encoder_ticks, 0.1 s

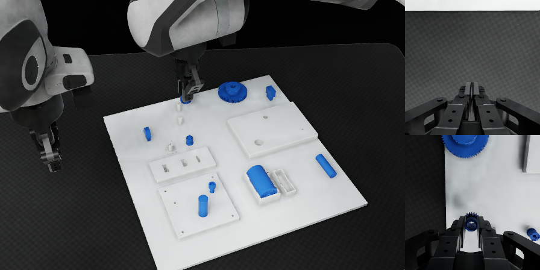R joints 17 37 5 -104 -5 144 50, 625 -10 65, 6 3 -100, -94 -32 -7, 15. L joints 9 -1 -15 -154 -1 153 21, 409 208 109, 0 0 -100, -95 -31 0, 1. Camera -119 -2 700, 70 -4 -72, -5 -100 0
2239,2469,2101,870,1994,3691,2618,15,2146,2038,1881,292,2040,3794,2291,1

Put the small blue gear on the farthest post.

2247,2459,2103,867,1997,3690,2631,0,2146,2038,1881,292,2040,3794,2291,0
